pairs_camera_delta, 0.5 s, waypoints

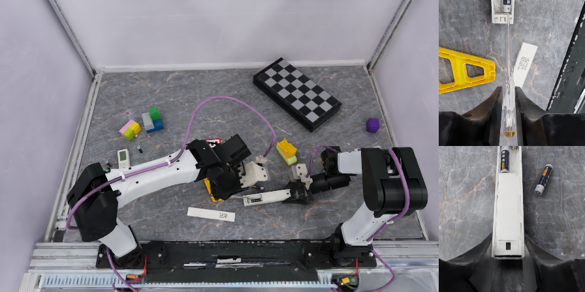R 209 161 980, -89 30 34, -10 -86 49, 29. L 21 141 893, 38 45 81, 15 83 -54, 13. Camera 955, -3 -49 -87

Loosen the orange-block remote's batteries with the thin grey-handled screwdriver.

R: position x=+2 y=+4 z=+2 rotation rx=-0.8 ry=+0.9 rz=-1.1 grip=-19 | L: position x=+14 y=-21 z=+10 rotation rx=+13.7 ry=+8.2 rz=+22.9 grip=-13
